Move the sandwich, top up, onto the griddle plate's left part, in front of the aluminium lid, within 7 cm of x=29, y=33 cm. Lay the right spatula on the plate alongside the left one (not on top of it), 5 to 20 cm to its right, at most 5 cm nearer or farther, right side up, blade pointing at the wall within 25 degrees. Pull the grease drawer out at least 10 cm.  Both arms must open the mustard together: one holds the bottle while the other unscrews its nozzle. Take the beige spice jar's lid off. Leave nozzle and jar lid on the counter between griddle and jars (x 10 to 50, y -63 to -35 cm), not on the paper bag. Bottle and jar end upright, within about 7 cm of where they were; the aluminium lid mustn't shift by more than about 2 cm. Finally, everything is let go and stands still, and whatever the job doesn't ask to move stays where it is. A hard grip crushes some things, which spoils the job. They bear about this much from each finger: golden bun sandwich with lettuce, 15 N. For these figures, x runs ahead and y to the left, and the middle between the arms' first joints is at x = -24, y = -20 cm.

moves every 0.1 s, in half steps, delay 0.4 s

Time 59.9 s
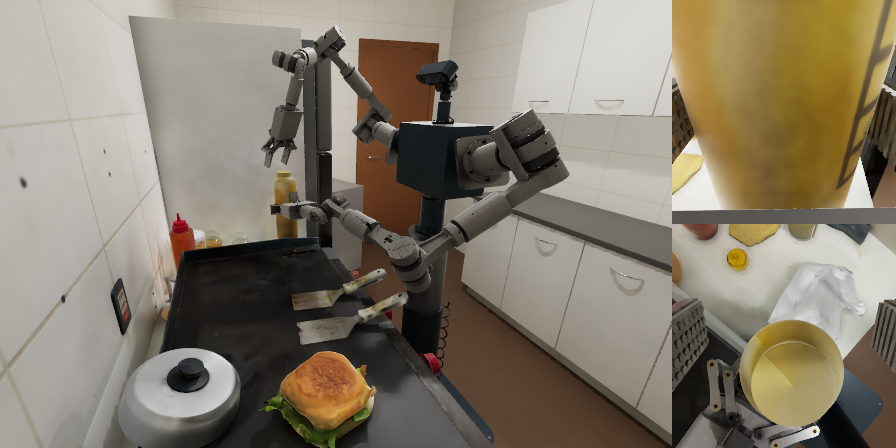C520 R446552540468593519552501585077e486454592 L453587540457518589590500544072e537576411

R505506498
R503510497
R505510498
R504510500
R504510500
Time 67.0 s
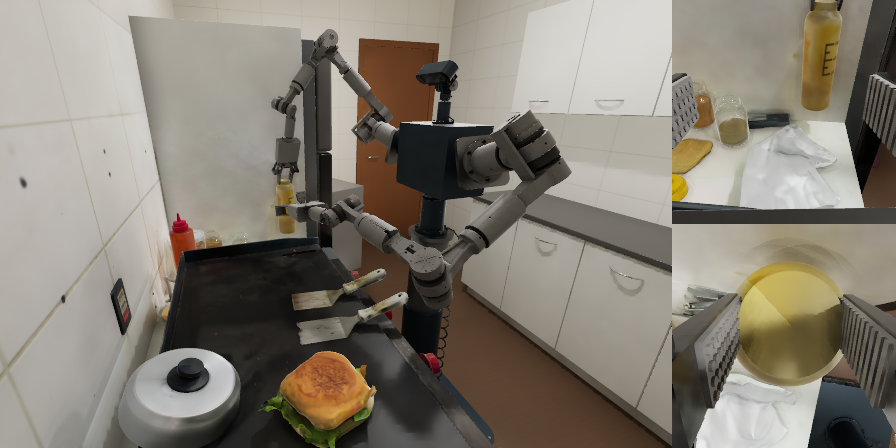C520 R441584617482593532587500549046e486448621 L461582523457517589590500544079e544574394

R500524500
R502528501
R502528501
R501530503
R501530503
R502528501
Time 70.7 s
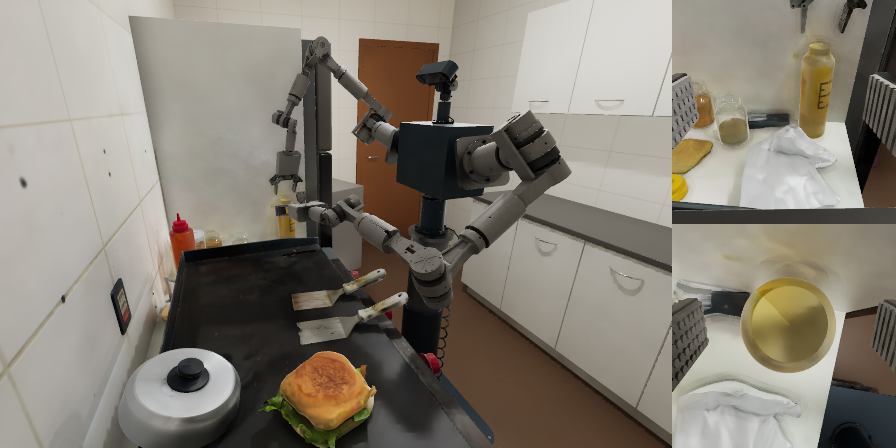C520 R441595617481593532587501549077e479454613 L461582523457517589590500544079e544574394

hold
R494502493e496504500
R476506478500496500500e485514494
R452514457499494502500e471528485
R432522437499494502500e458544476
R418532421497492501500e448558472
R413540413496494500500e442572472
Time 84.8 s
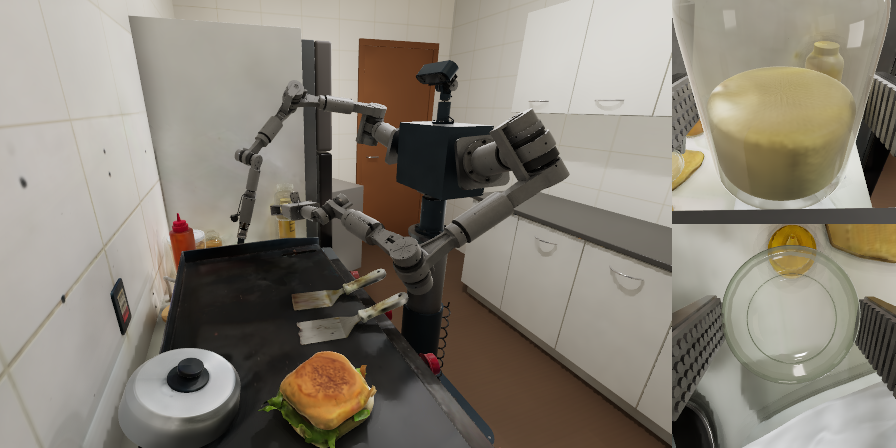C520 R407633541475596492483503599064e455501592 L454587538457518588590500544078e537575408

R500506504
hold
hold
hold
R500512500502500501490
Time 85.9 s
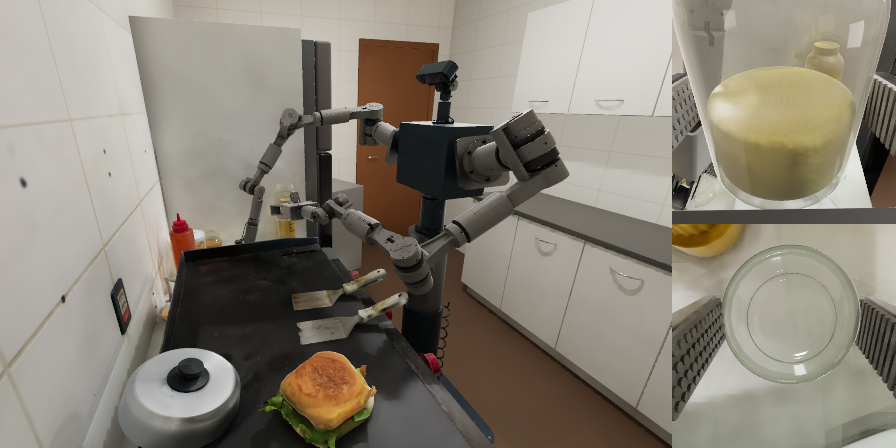C520 R405660552474597495485501599064e452522591 L454587538457518588590500544078e537575408

R503506499502500501517
R500500500502500501517
R500500500500500500515
R500500500500500500506
hold
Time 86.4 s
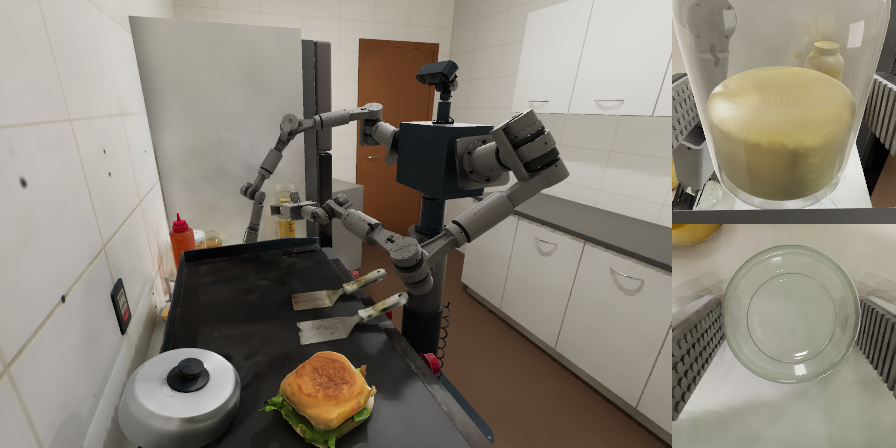C520 R406664552474597496485500599065e452525590 L454587538457518588590500544078e537575408

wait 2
R500488500
R498476499
R498470499
R498470499
R500470500
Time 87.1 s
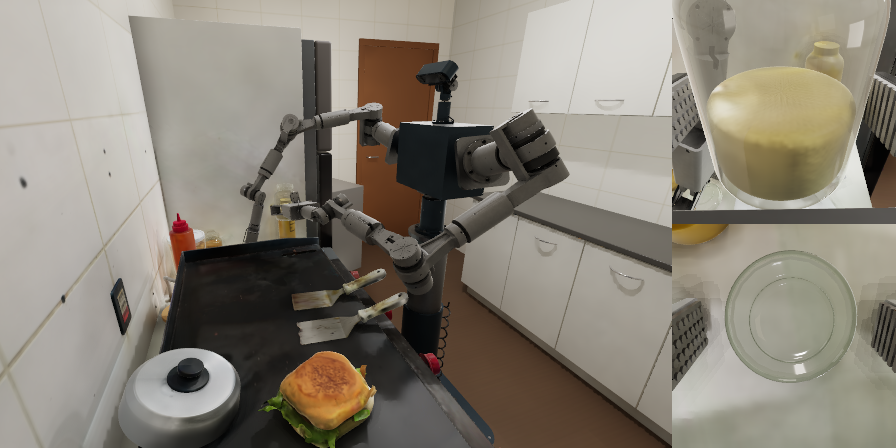C520 R406664551474597496485500599078e453525590 L454587538457518588590500544078e537575408

R498472499
R498486499
hold
hold
hold
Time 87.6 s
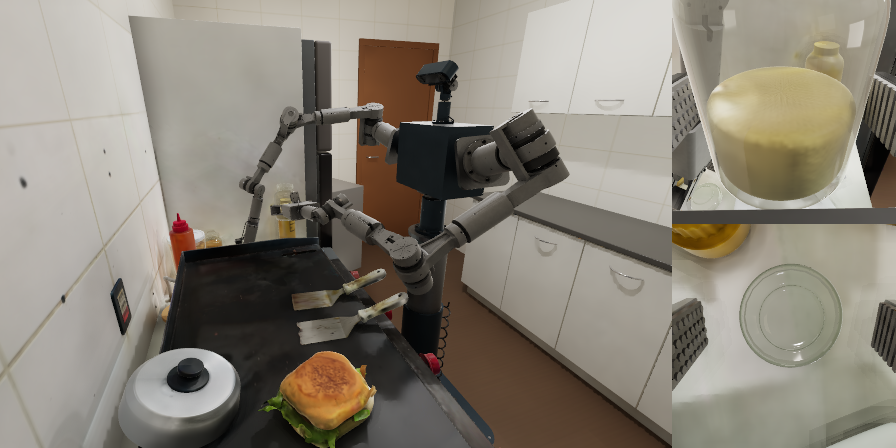C520 R405656551474596496484500599078e452519591 L454587538457518588590500544078e537575408

R502486494500502500500e500490500
R508450477499506497500e503462497
R515402452497508497500e511426493
R525358437494510498500e522394493
R542324432494512498500e533372497
R560302437496512499500e545360504
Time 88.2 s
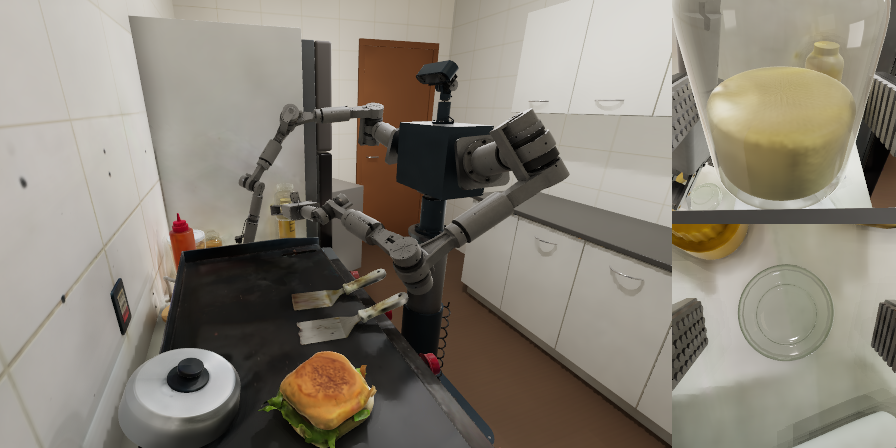C520 R407652551475597497486499599078e454512591 L454587538457518588590500544078e537575408

R576292445496510499500e559356513
R588294462497508501500e570360524
R594306481500508504500e576372530
R592330498502506505500e577392535
R582362509502504505500e568414536
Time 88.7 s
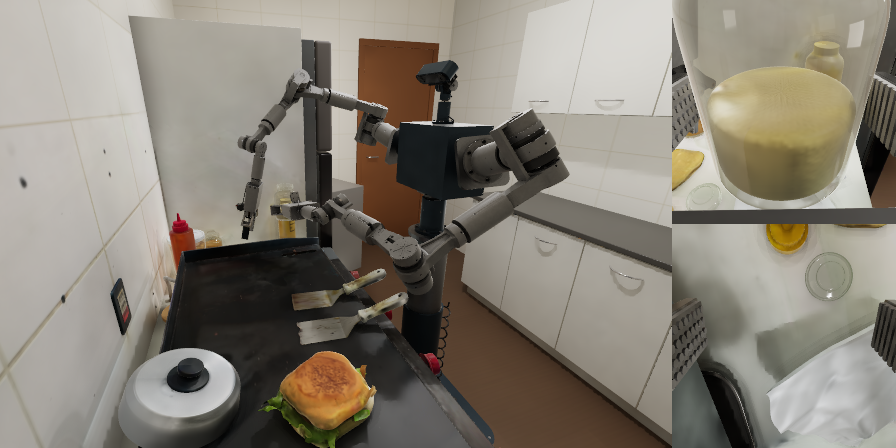C520 R421606535478597497498503600078e463483592 L454587538457518588590500544078e537575408

R564398513e555438531
R537440509500500504500e535462521
R511476504e514486507
R502496501
hold
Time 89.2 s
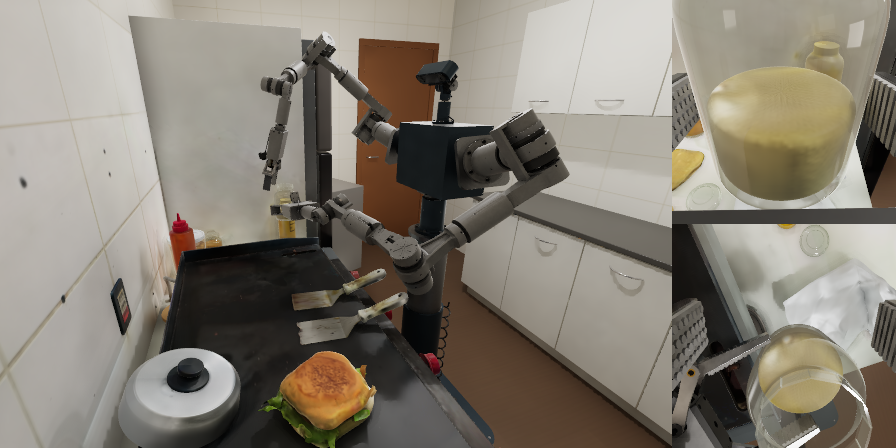C520 R444566535475597499503501600078e479458598 L454587538457518588590500544078e537575408

hold
hold
R510502502 L500500500500500500504
R520502503
R522502504
R518502502
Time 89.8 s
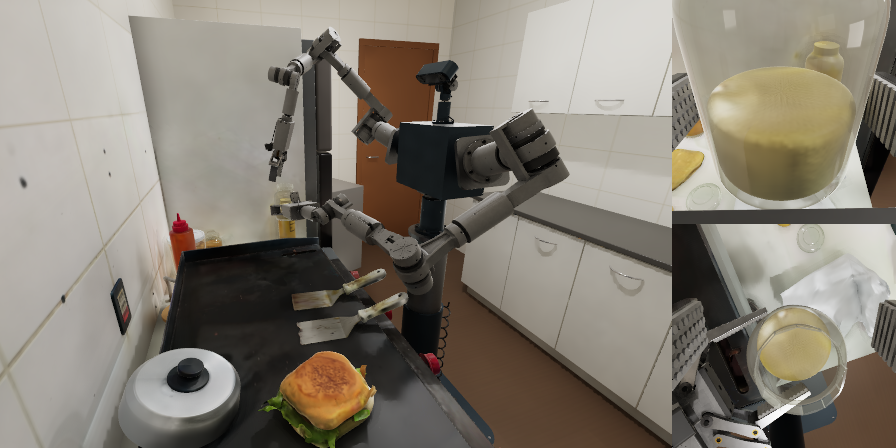C520 R445563536474597500504501600078e482454600 L454587538457518588590500544078e537575408

R516502502
R516502502
R512502502
R506506502
R504510501
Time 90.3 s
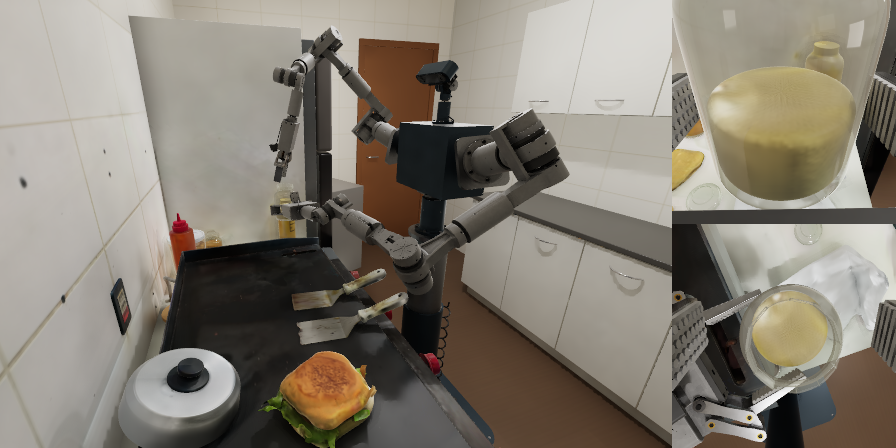C520 R450564537474597500504501600078e484453601 L454587538457518588590500544078e537575408

R504510501
R502510501
R502508501
R502508501
R502508501
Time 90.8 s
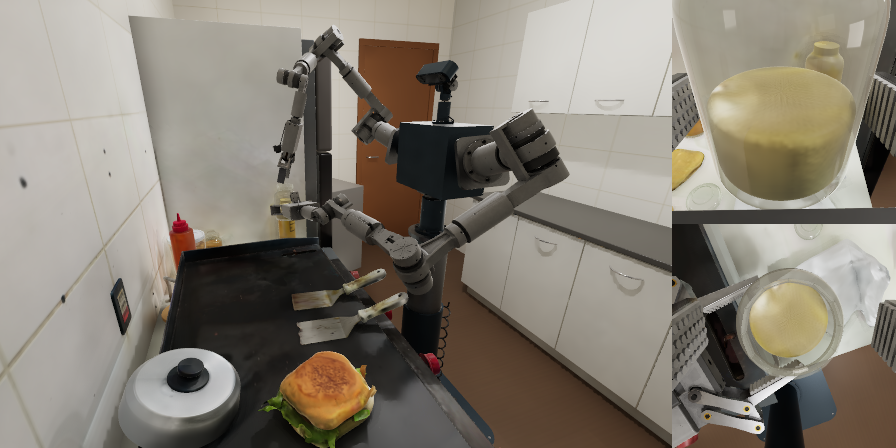C520 R452566537474597500504501600078e484452600 L454587538457518588590500544078e537575408

R502506501
R501506498
R500506500
R502506501
R502504501
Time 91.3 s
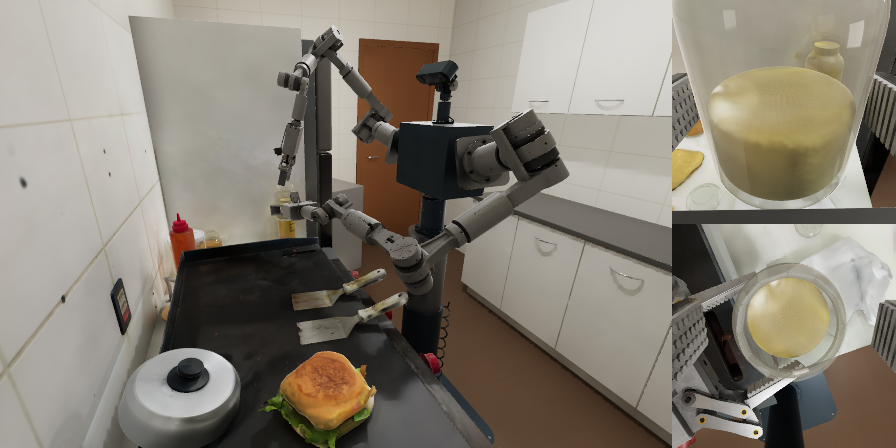C520 R453568537474597500504501600078e484453600 L454587538457518588590500544078e537575408

R502504501
R500504500
R500506500
R502506501
R502506501
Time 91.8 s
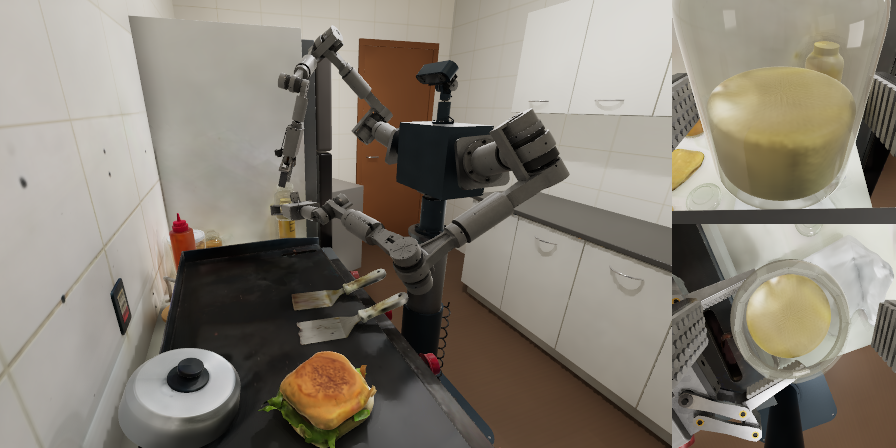C520 R453569537474597500504501600078e484453599 L454587538457518588590500544078e537575408

R500504500
R500504500
R500502500500500500494
R500502500501500498494
R500500500500500500494
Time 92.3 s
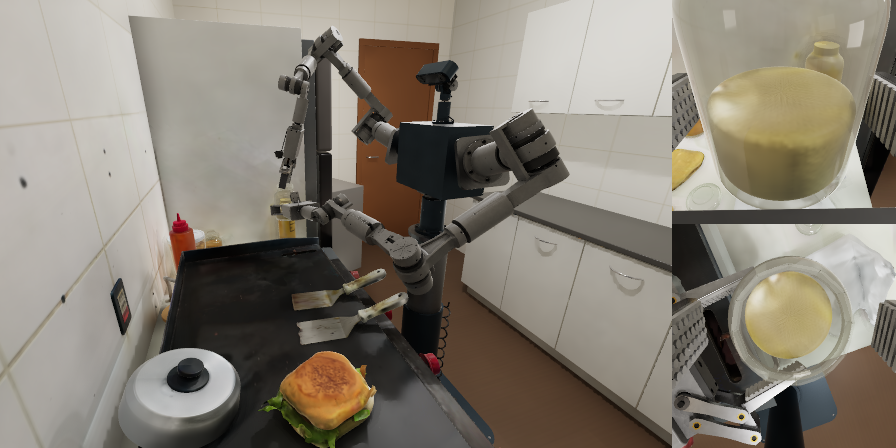C520 R453570537474597500504501600078e483453599 L454587538457518588590500544078e537575408

R500500500500500500488
R502500501500500500488
R500500500500500500488
R499500502500500500488
R500500500500500500488
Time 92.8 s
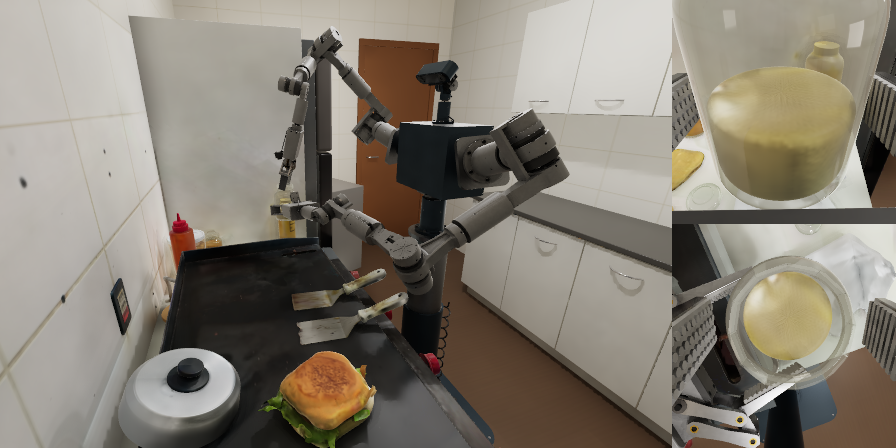C520 R453571537474597500504501600069e483454599 L454587538457518588590500544078e537575408

R500500500500500500494
R500500500500500500494
R500500500500500500494 L500498500500500500514
R500500500500500500504
hold
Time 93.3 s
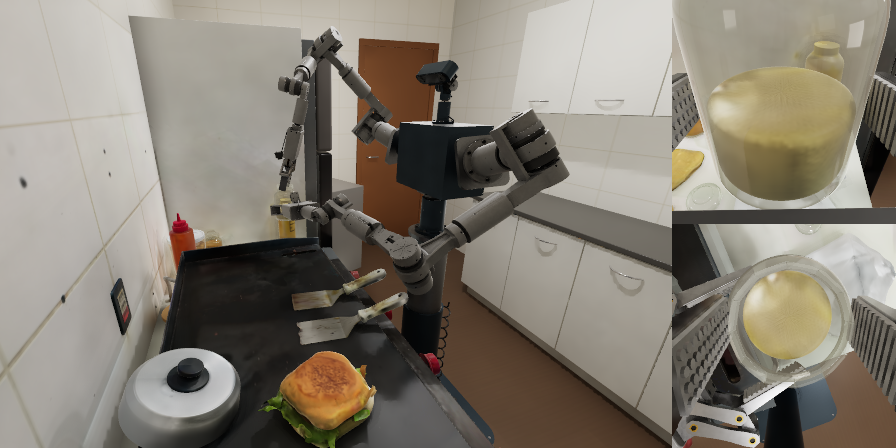C520 R453571537474597500504501600058e483454599 L454587538457518588590500544078e537575408

hold
hold
hold
hold
hold
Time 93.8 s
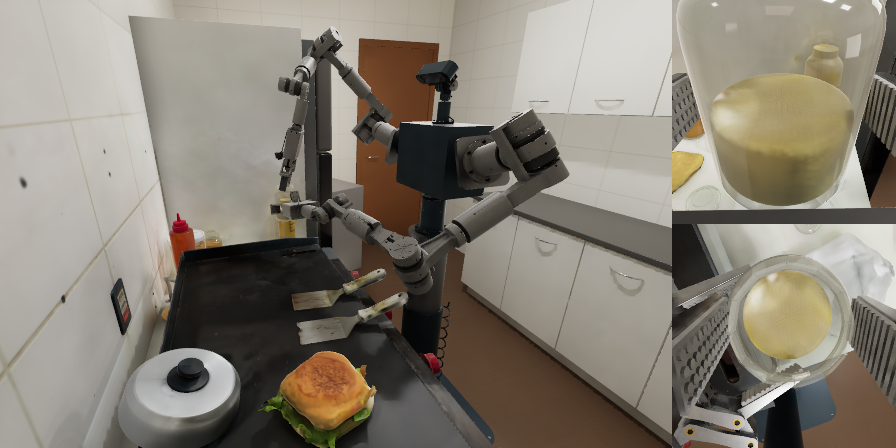C520 R453571537474597501504501600058e483454599 L454586538457518589590499544079e538575406

hold
L511494470e513500471
L537484416e539498416
L544484403e547496407
L522494446e527498450
L507498488
L500500500
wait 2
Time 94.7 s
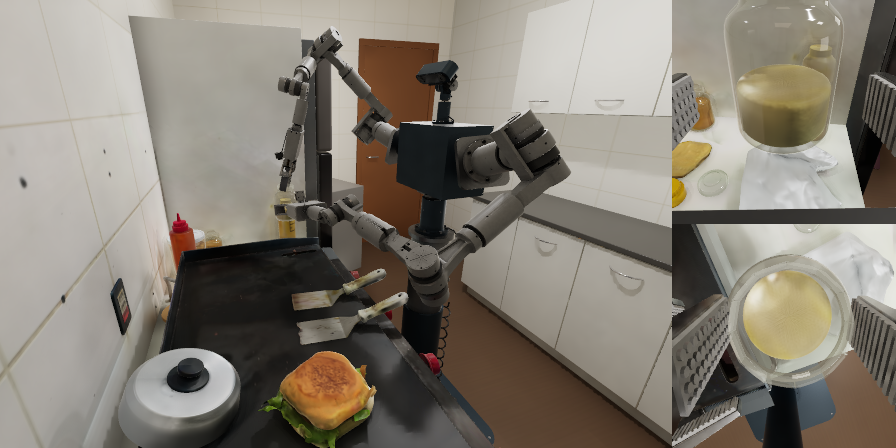C520 R453571538475597501504500600058e483454598 L461582524457517589590499544079e543574395

R484512503499506497500e489508500
R441542515496522492500e462532499
R386584539495540490500e432564500
R339622577495554492500e412590506
R318646623500562496500e408608513
R320652664506560500500e414616520
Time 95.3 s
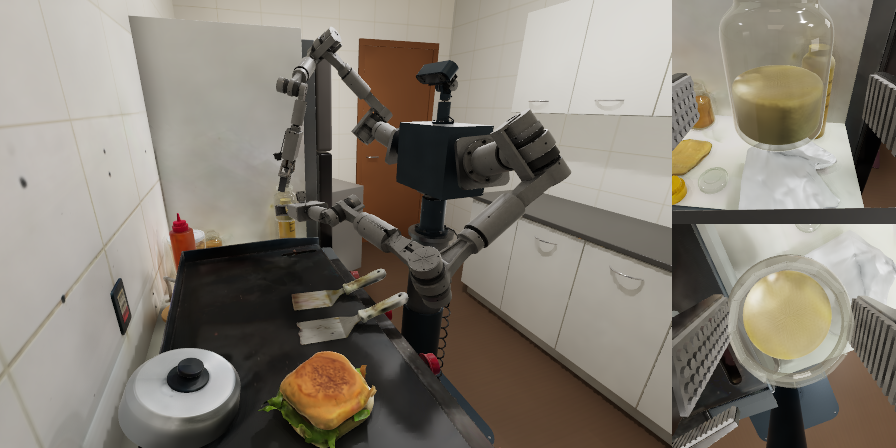C520 R448574538477597500511502599058e478459599 L461582524457517589590499544079e544574394

R344640681509552503500e429610525
R383612668509540505500e448592526
R433568614507524505500e472558519
R476528547504508501500e489524507
R497506508
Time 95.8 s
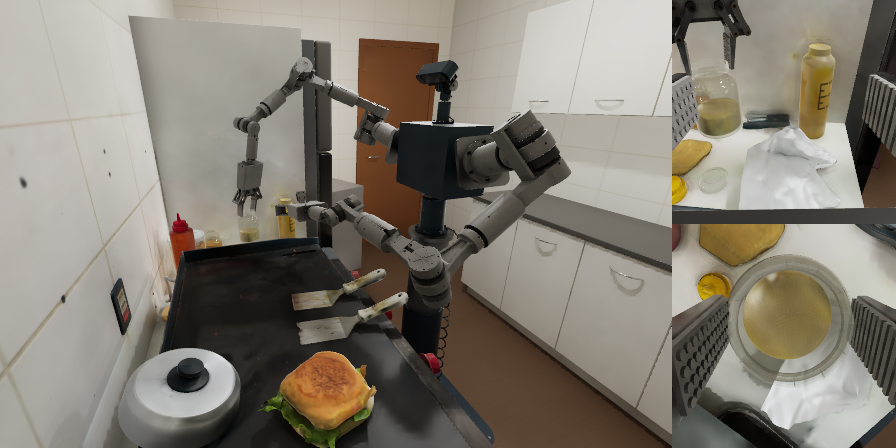C520 R407606566481598510555502584058e461479601 L461582524457517589590500544079e544574394

hold
hold
hold
hold
R500512500
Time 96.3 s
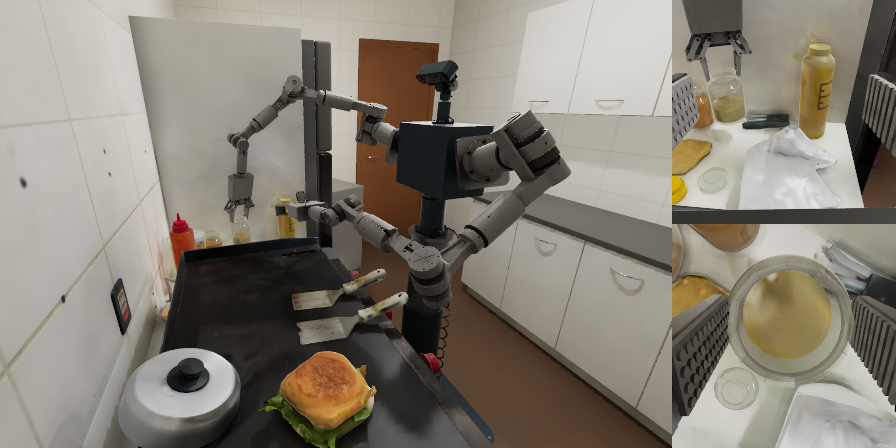C520 R395618585481597516566500575058e455491604 L461582524457517589590500544079e544574394

R500524500
R500530500
R500530500
R500528500
R502526501
R502528501
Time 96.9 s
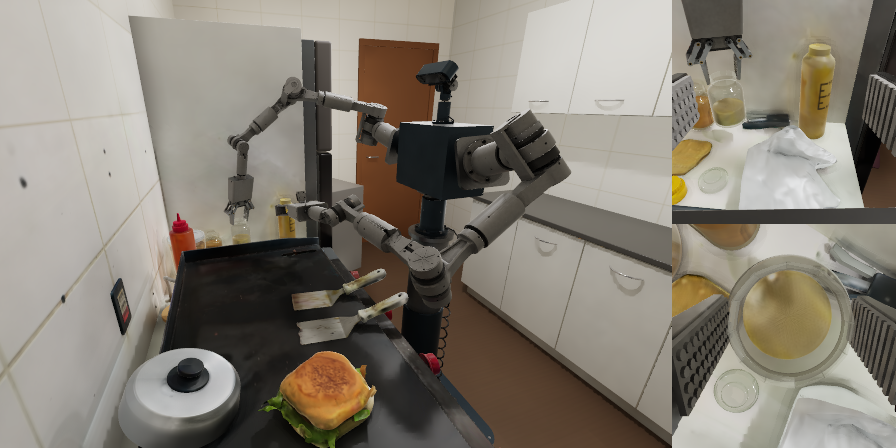C520 R395622585481597516566500575058e454493604 L461582524457517589590500544079e544574394

R501530498
R500530500
R502528501
R502530501502502501500
R500528500
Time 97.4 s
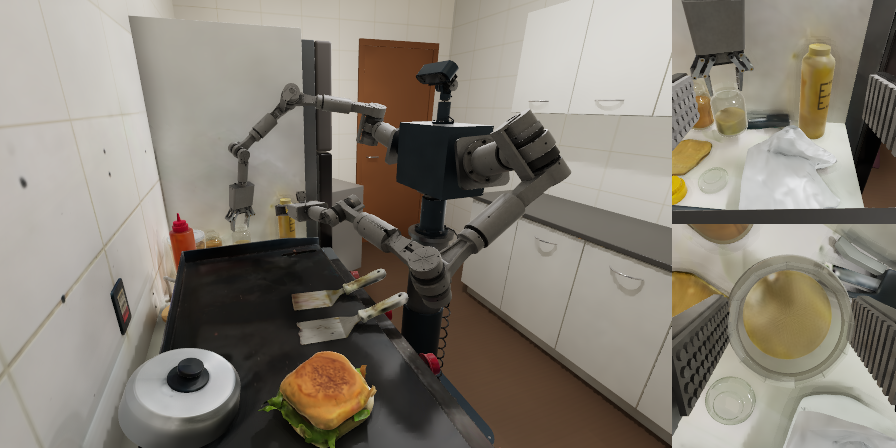C520 R395629585481597516566500575058e453498602 L461582524457517589590500544079e544574394

R503520499
R502514501
R500512500
R500512500
R500508500500500500522
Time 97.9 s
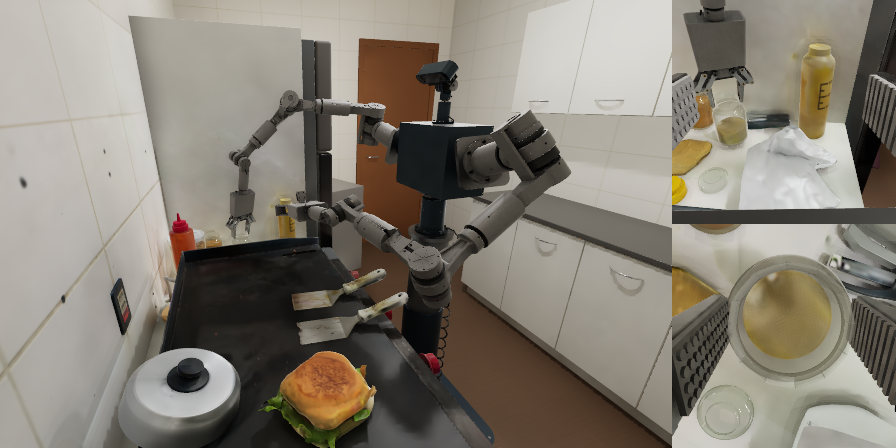C520 R395636584481597517567500575058e452503600 L461582524457517589590500544079e544574394

R500504500500500500522
R500500500500500500519
R500500500500500500507
hold
hold
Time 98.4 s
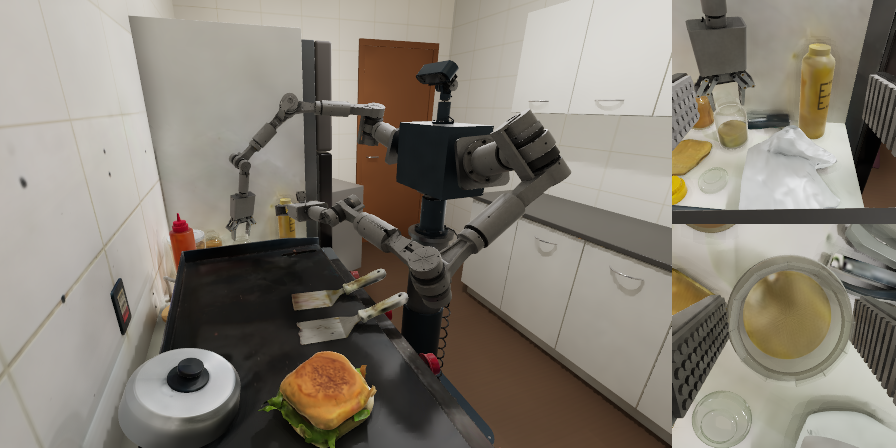C520 R395637585480597517567500574073e451505600 L461582524457517589590500544079e544574394

hold
R500488500
R500476500
R498470499
R500470500
R500470500
R498482499
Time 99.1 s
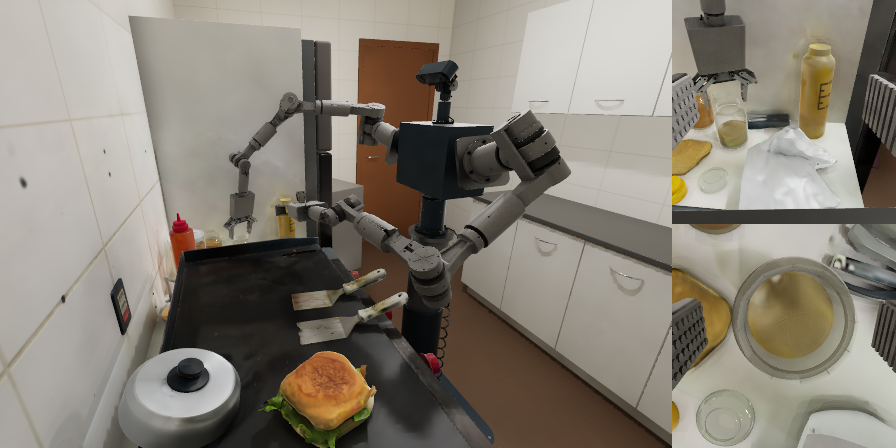C520 R394635584480597517567501575078e452503600 L461582524457517589590500544079e544574394

R498484499
R500476500
R500470500
R500470500
R498470499
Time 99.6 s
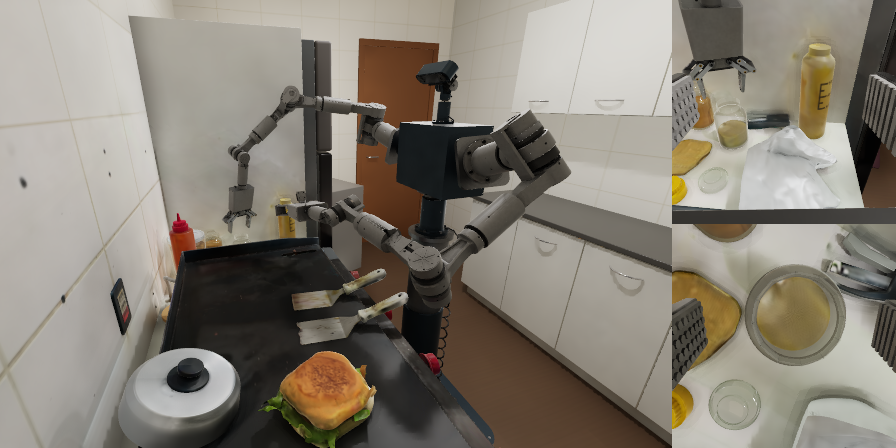C520 R395629584480597517567501574078e453498601 L461582524457517589590500544079e544574394

R498482499
R500496500
hold
hold
hold
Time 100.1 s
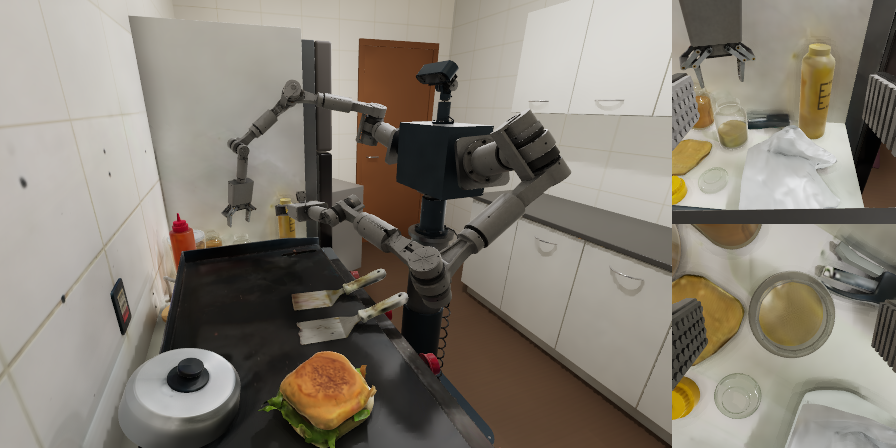C520 R394623584480596517566501575078e454494602 L461582524457517589590500544079e544574394

L503500503501500496500e500500500
L512504509509500488500e502502501
L526506516516500474500e504506501
L538510525523500461500e508510503
L547510530531500452500e509512503
L555514535535500440500e509514503
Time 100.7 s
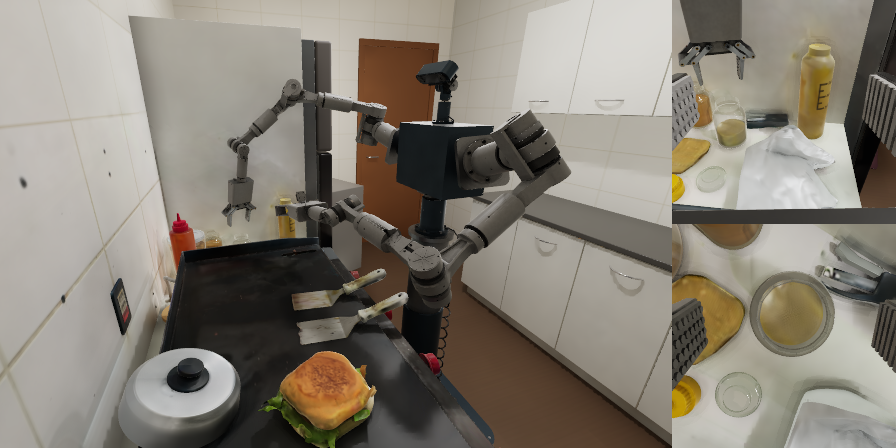C520 R394622584480596517566501575078e454493603 L462582525457516589590495544079e544575394

L559516537536500430500e511516506
L563518536538500425500e512518507
L562518534540498419500e515518506
L561522531541498413500e515518506
L560524528539498410500e515518506
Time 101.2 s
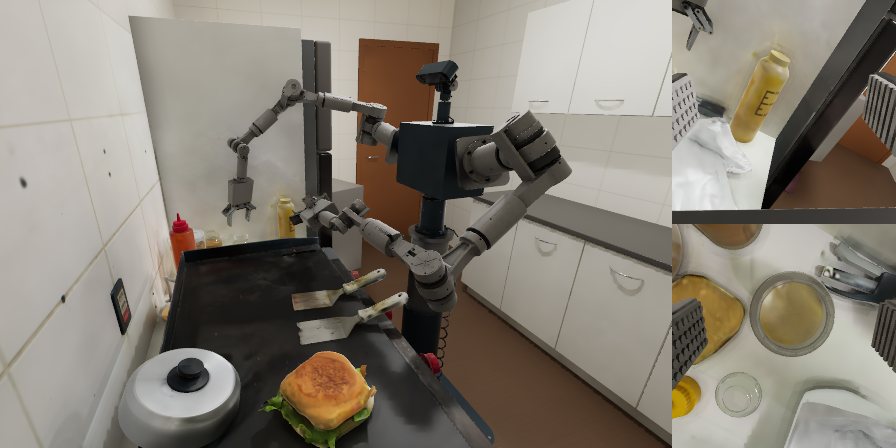C520 R394622584480596517566501575078e454493603 L475585533464510593572440534079e546577395

L559528526538496408500e517520506
L556532523536496409500e517518506
L554534522532496412500e515518506
L549534518529496415500e511512506
L549536516525496422500e511512504
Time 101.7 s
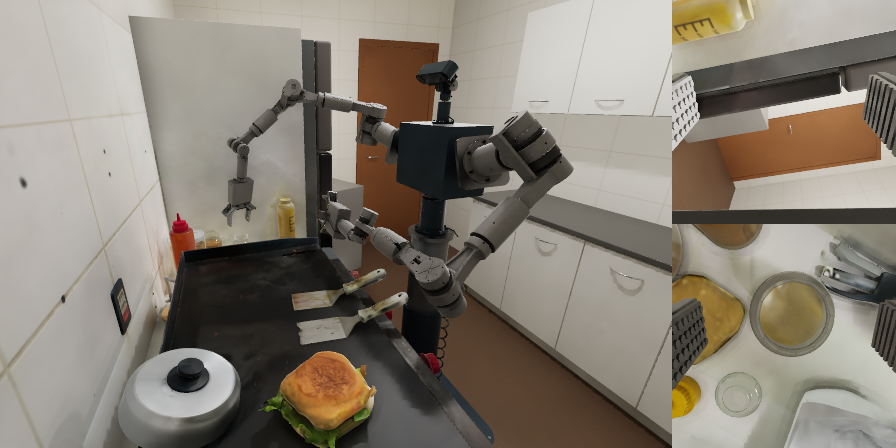C520 R394622584480596517566501575078e454493603 L490590540466502594499400502079e550582397

L542536513519496430500e511512506
L538532512518496439500e511512506
L531526509514496450500e509510503
L526522505508498467500e506506502
L512512502505498481500e504504501
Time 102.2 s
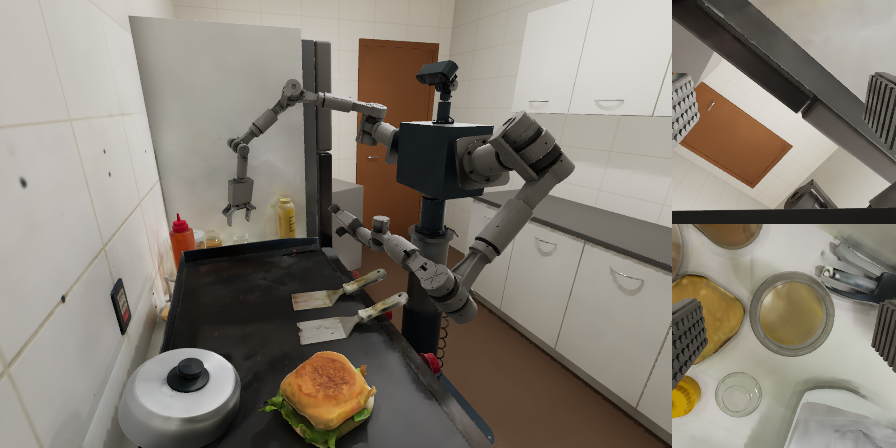C520 R394622584480596517566501575078e454493603 L504599545465505594430432478079e553586398

L506504502503500492500e502502501
hold
hold
hold
hold
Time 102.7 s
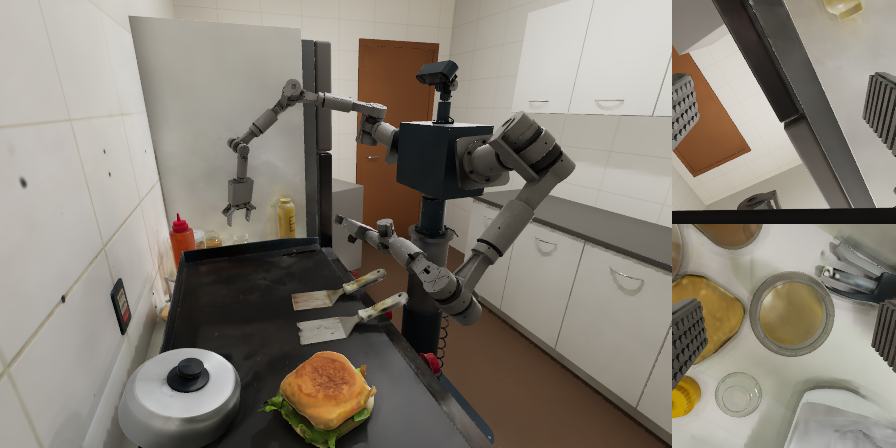C520 R394622584480596517566501575078e454493603 L508604546465508593415456472079e555588399

L502502501502498494500e504504501
L508502501511494481500e526522505
L515500501523490461500e555544512
L515504499534484442500e585562518
L512504491545478429500e609570527
L509510482553474419500e634570534
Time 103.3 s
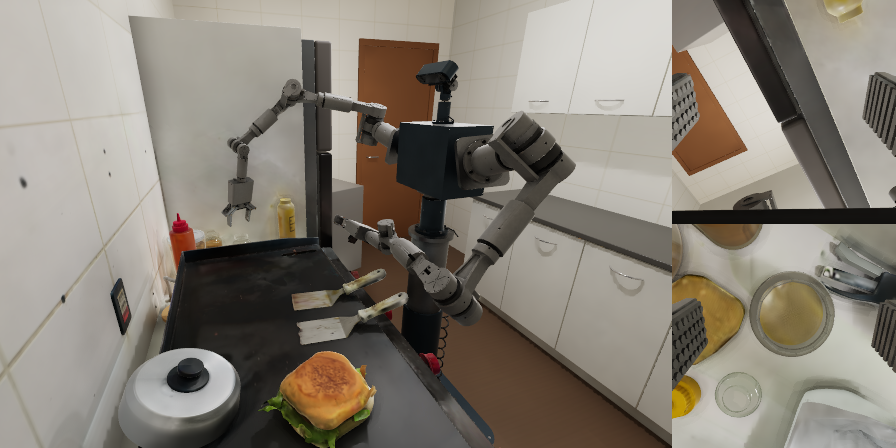C520 R394622584480596517566501575078e454493603 L509604547464507593412463468079e560591400

L503518469557472414500e652564543
L496528454560468411500e664550552
L491542437565464411500e668534558
L496552428563462416500e665516563
L500562423557462425500e650498562
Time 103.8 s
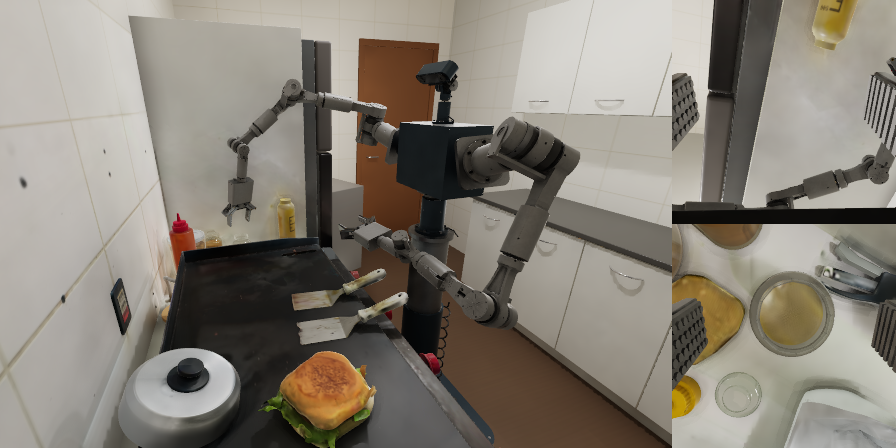C520 R394622584480596517566501575078e454493603 L512605544448498585422540453079e587605408

L505564423554464435500e630488558
L510562431543468446500e607480550
L514548445531474462500e579480540
L510530467518484479500e546486525
L505512487507494492500e516494508
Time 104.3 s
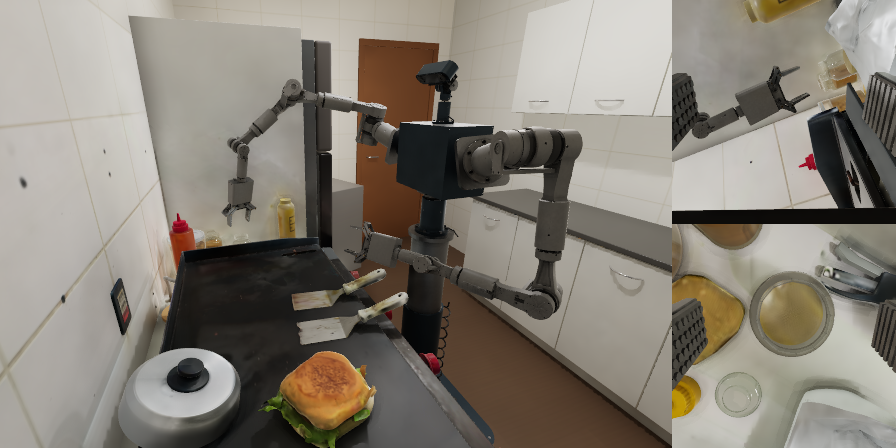C520 R394622584480596517566501575078e454493603 L510618525422504563489597480079e625610422

hold
hold
hold
hold
L487500500500500500495
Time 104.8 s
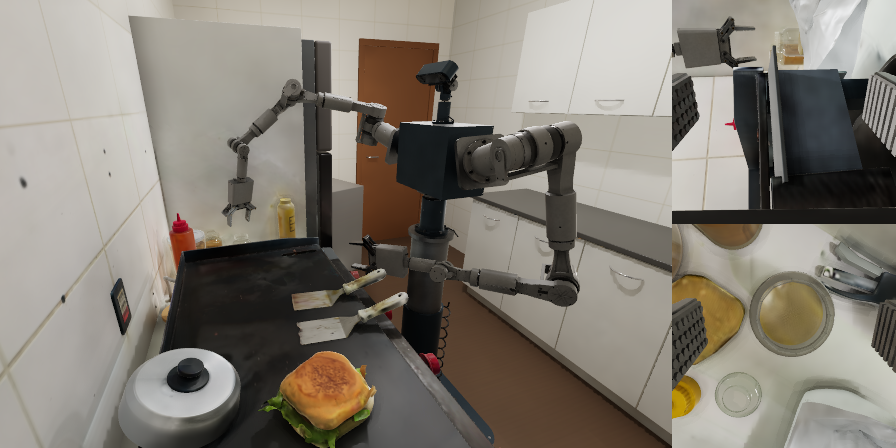C520 R394622584480596517566501575078e454493603 L512624518416510554509599495079e638608429

L476500502500500500495
L470500502500500500495
L470500502500500500491
L470498502500500500491
L476498502500500500491
L476498502500500500491
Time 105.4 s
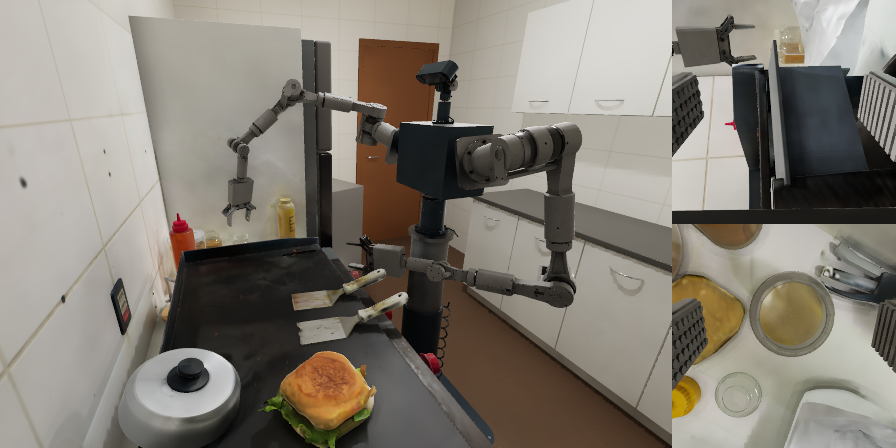C520 R394622584480596517566501575078e454493603 L508625518416510554509599495073e635609429

L474500501500500500491e462508486
L472498500500500500491e459508483
L471494502497502503491
L471498502499500502491
L476500502500500500495
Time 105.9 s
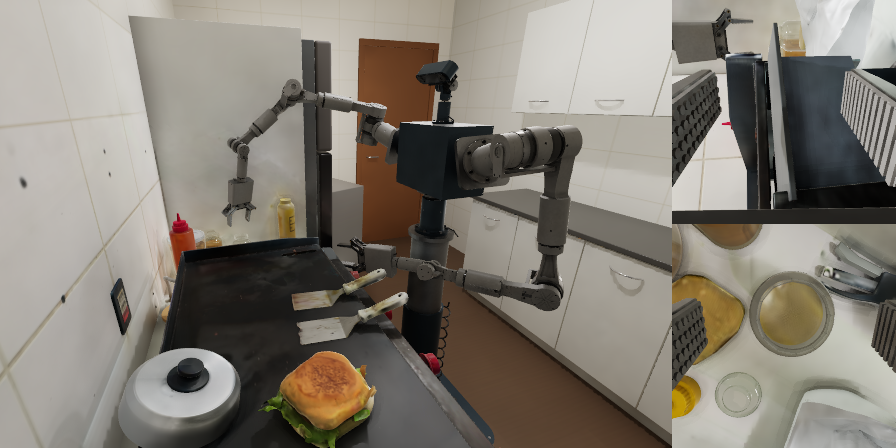C520 R394622584480596517566501575078e454493603 L501626518416511554511599496055e627611428

L489498502500500500491e480502491
L497498501500500500491
L502500501500502500495
L500500500500500500491
L500500500499500502491
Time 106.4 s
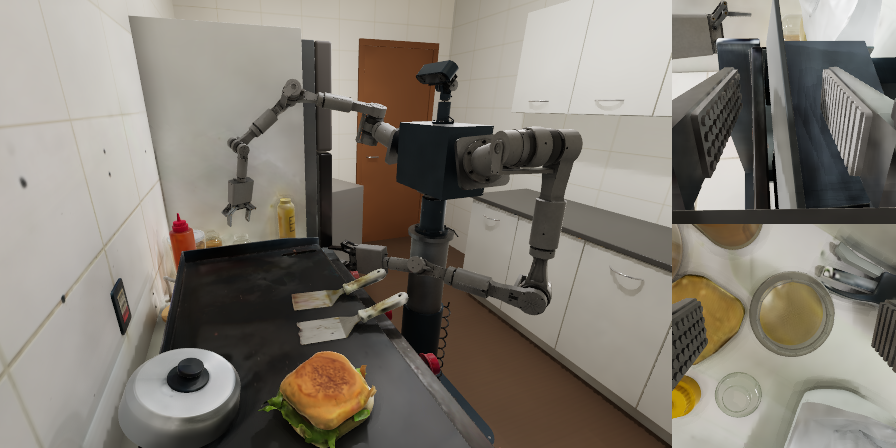C520 R394622584480596517566501575078e454493603 L495625518416511554510599495042e620612427

L500498500500500500495
L499500497500500500491
L500500500500500500491
L501500503500500500495
L500500500500500500493
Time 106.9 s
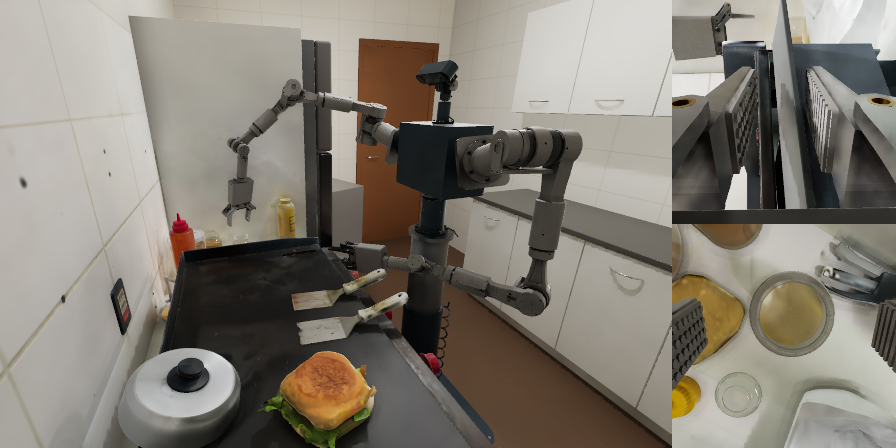C520 R394622584480596517566501575078e454493603 L495625518416511554510599495022e619612425

L500500500500500500495
L500500500500500500495
L500500500500500500495
L500500500500500500495
L500500500500500500495
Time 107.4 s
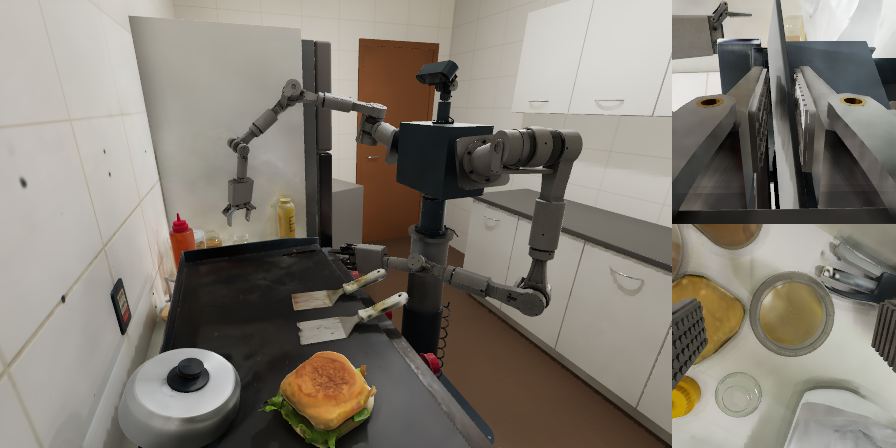C520 R394622584480596517566501575078e454493603 L495625518417511554510599495010e619612425

L511500504500500500506
L523500508
L527500508
L527500508
L527500508
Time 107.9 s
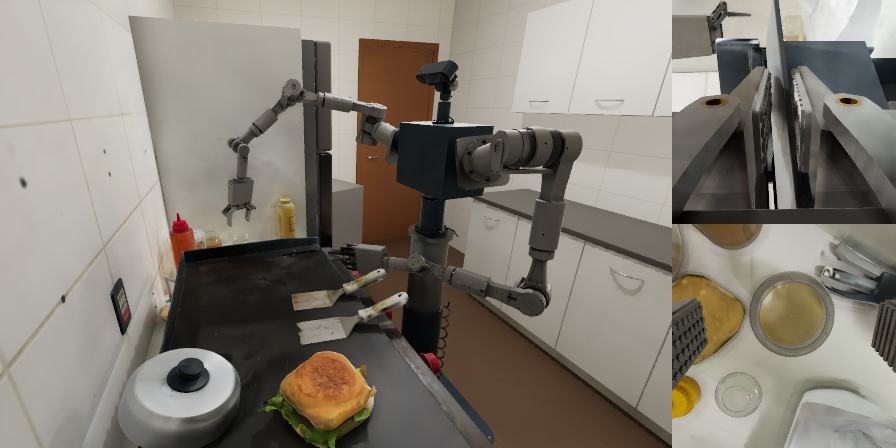C520 R394622584480596517566501575078e454493603 L496625519417511554510599495010e620612426

L528500510
L524500509
L523500506
L525500507
L528500510
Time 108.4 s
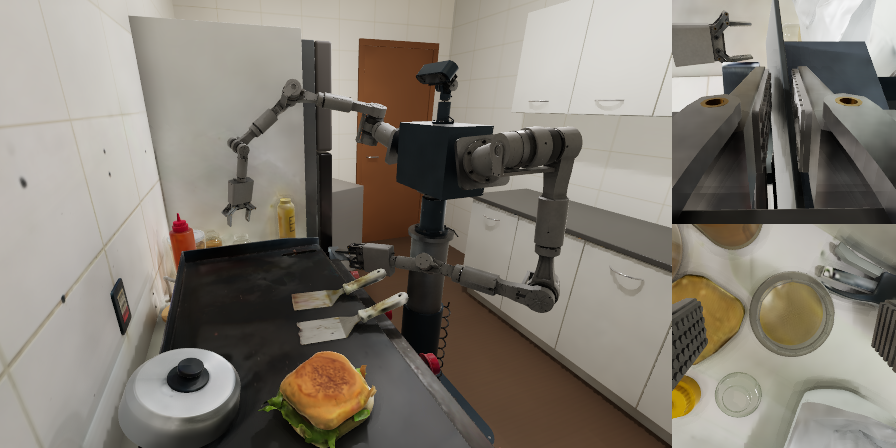C520 R394622584480596517566501575078e454493603 L503625521417511554510599495011e627611429

L528500510
L527500508
L527500508
L523500508
L524500509
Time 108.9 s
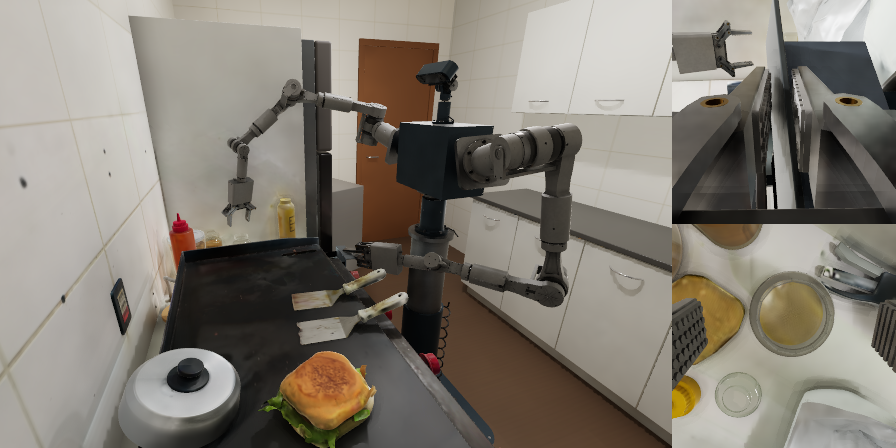C520 R394622584480596517566501575078e454493603 L510625523417511554510599495011e635609432

L527500508
L527500508
L526500510
L526500510
L527500508
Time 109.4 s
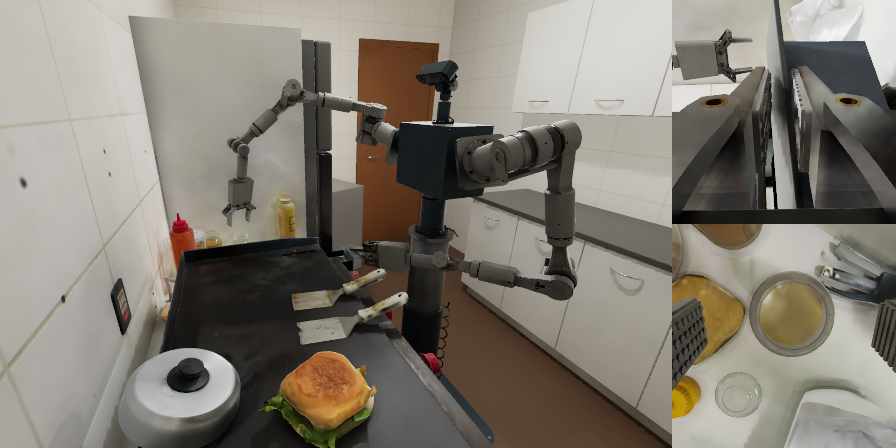C520 R394622584480596517566501575078e454493603 L516625525417511554510599495011e642606436

L525500507
L514500503500500500540
L502500501500500500540
L498500499500500500532
L500500500500500500512
